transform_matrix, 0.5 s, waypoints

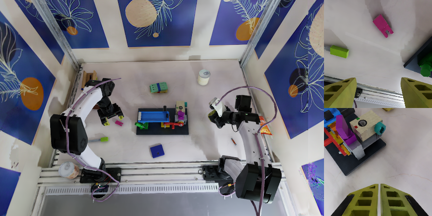R 252 -254 144, 49 52 -70, 73 -68 0, 0. L 251 242 114, -16 -11 -98, 43 -90 2, 55. Camera -169 -15 949, 51 1 -86, -2 -100 -2
right matrix: 0.473 0.731 0.492 0.252 0.509 -0.683 0.524 -0.254 0.719 0.003 -0.695 0.144; gripper: 0.000
left matrix: 0.886 0.434 -0.164 0.251 0.422 -0.901 -0.105 0.242 -0.193 0.024 -0.981 0.114; gripper: 0.055

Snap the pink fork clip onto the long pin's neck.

right matrix: 0.473 0.731 0.492 0.252 0.509 -0.683 0.524 -0.253 0.719 0.003 -0.695 0.145
left matrix: 0.411 0.888 -0.206 0.314 0.768 -0.459 -0.446 0.288 -0.491 0.025 -0.871 0.085; gripper: 0.056
